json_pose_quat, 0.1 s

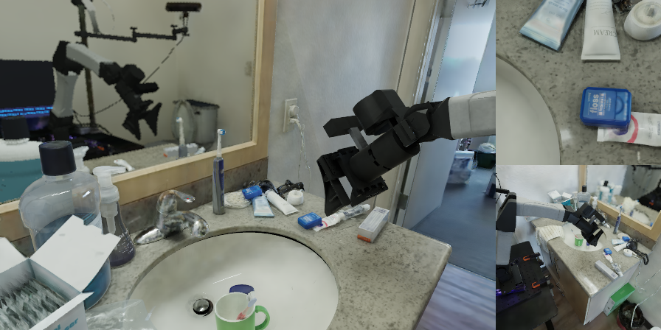R 509 -98 111, 68 -14 -72, -17 -99 2, 74. Camera 244 434 396, 68 -65 -34, -68 -73 4
{"arm": {"position": [0.509, -0.098, 0.111], "rotation": [0.043, 0.925, -0.075, 0.370], "gripper": 0.074}}

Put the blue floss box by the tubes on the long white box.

{"arm": {"position": [0.529, -0.122, 0.080], "rotation": [0.060, 0.924, -0.081, 0.369]}}
